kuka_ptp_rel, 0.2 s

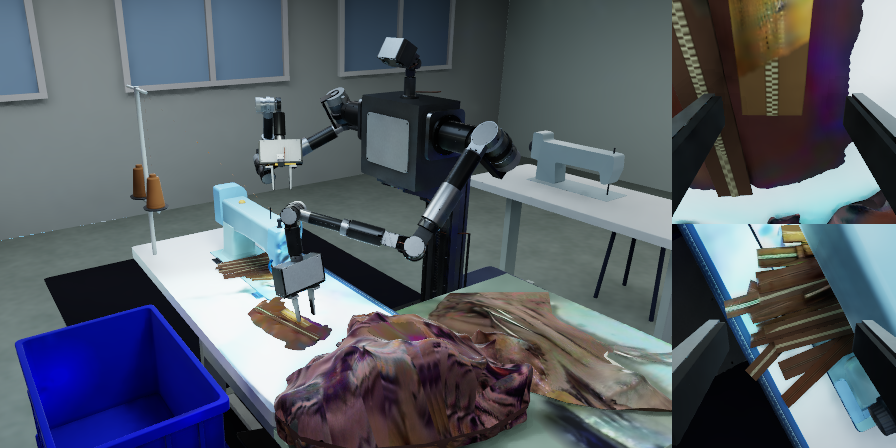R joints 150 -67 -108 -115 77 130 3, 372 -231 279, 17 34 -92, 88 -47 -1, 50. L joints -130 -91 141 -74 -24 111 33, 564 236 41, -5 19 -98, -99 -17 1, 47. Camera 1343 1538 869, -53 -78 -34, -83 56 0

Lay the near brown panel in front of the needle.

R: GRIP(49.3)
L: PTP_REL {A1 -0.42, A2 0.39, A3 -2.40, A4 -6.58, A5 -2.27, A6 3.81, A7 -1.18}
L: GRIP(45.8)
